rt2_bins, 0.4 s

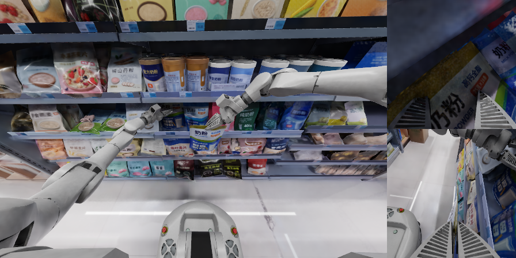R 534 -43 201, 4 66 -75, 99 8 12, 7. L 802 232 197, 89 -46 -7, -41 -71 -57, 83. Base. Camera 55 23 618, 75 2 -66, 1 -100 -2

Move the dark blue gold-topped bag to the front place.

0 128 128 128 128 128 128 255 124 128 126 128 132 133 79 128 128 128
